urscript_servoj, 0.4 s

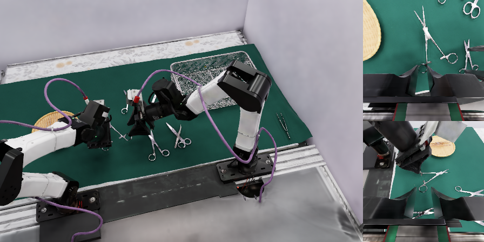R joints 49 94 38 31 -34 -15, 202 66 98, 7 94 -34, 100 -6 3, 42. L joints -43 61 30 -27 -15 -31, 191 164 52, 56 -15 -82, -14 -99 9, 26. Camera -510 49 1008, 60 -14 -78, -23 -97 0
servoj([0.8625, 1.6321, 0.6689, 0.5439, -0.5971, -0.2667]) # right
rq_move(136) # right
servoj([-0.7512, 1.0691, 0.5165, -0.4643, -0.2651, -0.5479]) # left
rq_move(180) # left

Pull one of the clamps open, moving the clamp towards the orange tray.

servoj([0.8020, 1.4268, 0.6503, 0.4081, -0.5172, -0.1558]) # right
rq_move(133) # right
servoj([-0.7023, 1.0230, 0.5429, -0.4850, -0.2539, -0.5072]) # left
rq_move(255) # left
